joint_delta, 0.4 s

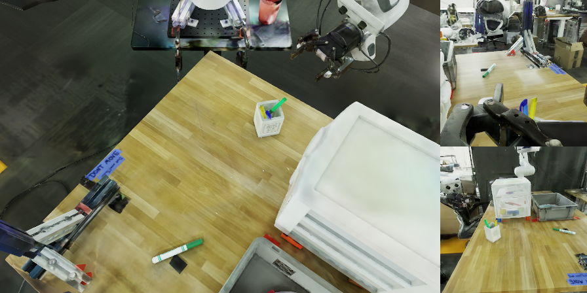R joints 32 36 27 -113 -79 74 -30, 477 256 238, 59 -80 -12, -81 -59 0, 83. Camera 1053 33 906, -46 1 -89, 0 100 1

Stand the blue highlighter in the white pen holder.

done
